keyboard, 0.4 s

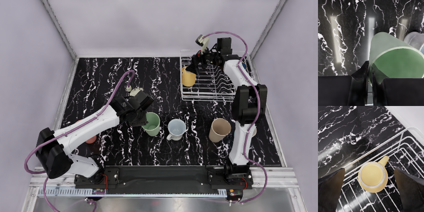R 165 775 710, -78 41 47, 55 8 83, 87. L -84 803 384, 10 89 45, 99 -13 5, 5. Camera 952, -1 86 50, 100 1 0

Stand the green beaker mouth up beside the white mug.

R> f2 i3 q2 l3 L> f4 x5
